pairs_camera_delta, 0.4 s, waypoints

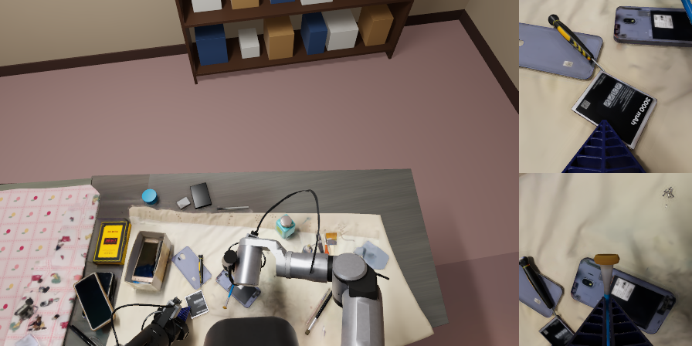R -68 328 1235, -13 28 95, 93 37 2, 5. L -240 456 1243, 43 -26 86, 83 48 -28, 0. Camera 1320, -1 -48 -88

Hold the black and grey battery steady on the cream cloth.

R: position x=+140 y=+60 z=-17 rotation rx=-8.9 ry=+4.3 rz=+3.5 grip=-5 | L: position x=+0 y=+0 z=+0 rotation rx=+0.1 ry=+0.0 rz=+0.1
